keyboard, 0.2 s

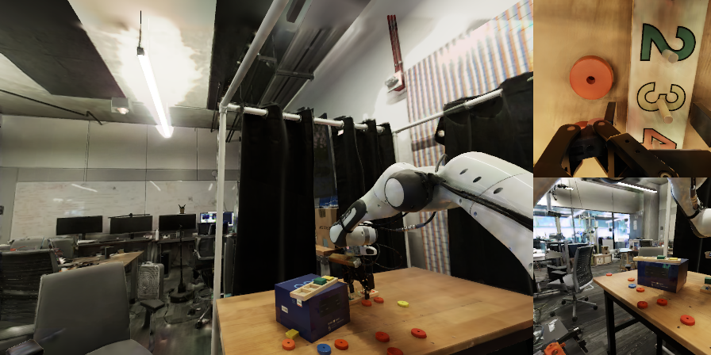R 376 378 980, 0 100 -1, -49 1 87, 67. Camera 389, 1 -15 99, 100 5 0

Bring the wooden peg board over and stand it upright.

-
